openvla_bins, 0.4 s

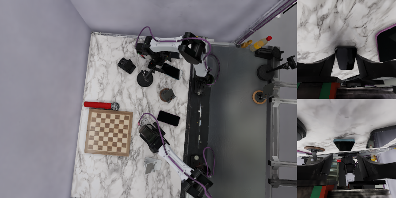R 117 -215 1022, 35 25 90, 43 -90 8, 86. L 40 240 1021, -12 -7 99, 76 -65 5, 76. Camera 1054, 0 -8 -100

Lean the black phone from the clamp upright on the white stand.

132 88 126 128 124 98 255 128 128 128 129 129 128 86
